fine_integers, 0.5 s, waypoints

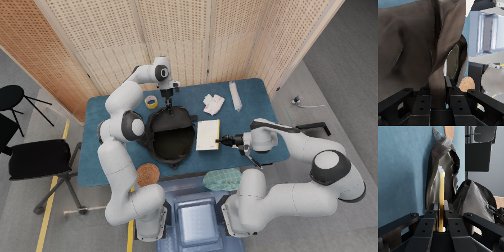R 367 -169 125, 16 92 -36, 7 36 93, 5. L 542 120 205, -63 -8 -77, -77 -5 64, 9. Camera -115 6 1225, 48 0 -88, -4 -100 -2
36679,-16892,12473,2203,25086,17160,488,54157,11976,20489,18711,-17314,-5870,882

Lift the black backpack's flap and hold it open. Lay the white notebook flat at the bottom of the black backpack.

36698,-16812,12537,2161,25066,17210,33,55148,11736,22289,18327,-17061,-5959,44
